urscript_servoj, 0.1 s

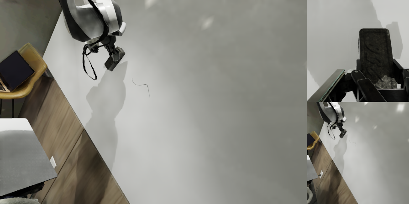R joints 8 4 6 -122 -68 177 84, 663 236 421, 78 16 -60, -4 98 20, 49. Camera 139 -410 537, 84 48 -24, 53 -65 55
servoj([0.1336, 0.0694, 0.1085, -2.1283, -1.1889, 3.0893, 1.4640])
rq_move(113)

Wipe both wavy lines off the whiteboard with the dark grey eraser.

servoj([0.0796, 0.0302, 0.0618, -2.1623, -1.1584, 3.1005, 1.3557])
rq_move(230)
